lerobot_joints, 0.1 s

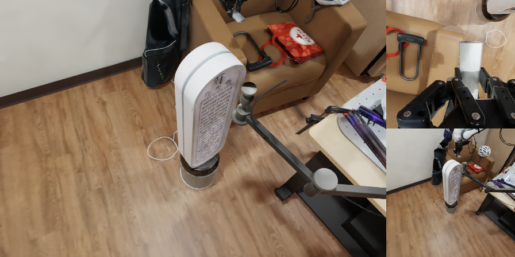R joints 12 33 23 -86 -17 115 41, 597 342 262, -1 -6 -100, 3 100 -6, 31. Camera 13 938 946, 37 -27 -89, -57 -82 1
{"j1.pos": 12.4, "j2.pos": 33.4, "j3.pos": 23.3, "j4.pos": -86.2, "j5.pos": -16.9, "j6.pos": 114.7, "j7.pos": 41.2, "grip.pos": 35}

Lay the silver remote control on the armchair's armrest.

{"j1.pos": 10.8, "j2.pos": 35.7, "j3.pos": 22.4, "j4.pos": -88.2, "j5.pos": -15.9, "j6.pos": 120.0, "j7.pos": 42.0, "grip.pos": 1}
